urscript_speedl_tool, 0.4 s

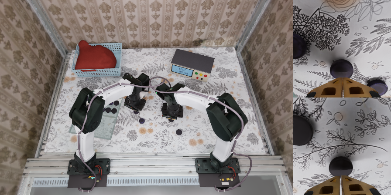R 97 909 393, 1 100 -1, 98 -1 -18, 0. L -90 909 444, -1 100 -1, 91 0 -43, 0. Camera 944, -3 87 49, 100 4 0

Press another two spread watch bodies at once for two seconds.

speedl(in_tool([0.001, 0.003, 0.031, 0.00, 0.00, 0.00]), a=5) # right
rq_move(255) # right
speedl(in_tool([-0.001, -0.003, 0.032, 0.00, 0.00, 0.00]), a=5) # left
rq_move(255) # left
